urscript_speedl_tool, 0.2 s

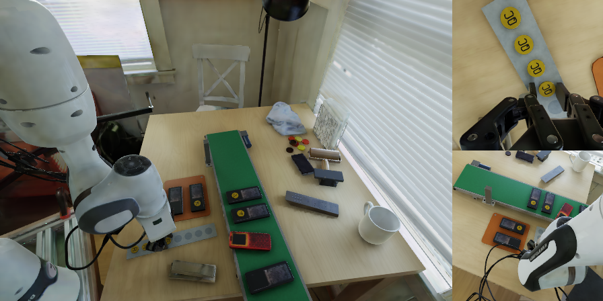R -200 665 313, 0 100 0, 21 0 98, 33. Camera 679, -1 68 74, 100 2 0

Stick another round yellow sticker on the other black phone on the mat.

speedl(in_tool([0.002, 0.000, -0.002, 0.00, 0.00, 0.00]), a=5)
rq_move(226)
